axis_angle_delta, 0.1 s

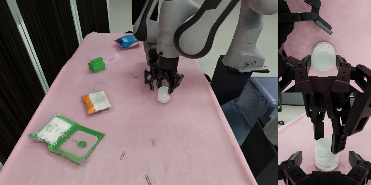R 415 51 39, -20 94 -28, 98 21 1, 85. L 412 77 64, 0 0 -100, -76 66 0, 46. Camera 481 653 507, 5 -77 -64, -100 -6 0

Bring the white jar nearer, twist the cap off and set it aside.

right position: -0.1 0.9 -1.0; rotation: -0.56 0.52 -0.64 1.3
left position: 0.0 0.0 0.0; gripper: 0.6
